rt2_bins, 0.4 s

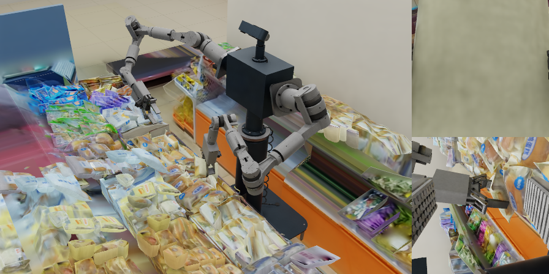R 388 -193 258, -1 94 -35, 12 -35 -93, 61. L 282 65 80, -7 -30 -95, 31 90 -30, 72. Camera 1116 1302 1274, -46 -68 -56, -83 56 0

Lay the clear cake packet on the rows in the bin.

0 128 128 128 128 128 128 54 134 131 173 117 130 128 31
